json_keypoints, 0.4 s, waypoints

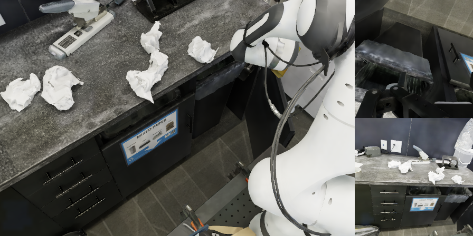R 464 -352 15, 25 -2 -97, -28 96 -9, 88. Camera 6 334 942, 42 -32 -85, -61 -79 0
{"arm": {"points": [434.1, -350.4, 131.6, 478.6, -403.9, 19.9, 448.5, -300.6, 10.6]}}

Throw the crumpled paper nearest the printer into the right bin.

{"arm": {"points": [493.8, -311.6, 177.5, 528.2, -367.3, 63.4, 519.5, -259.8, 59.4]}}
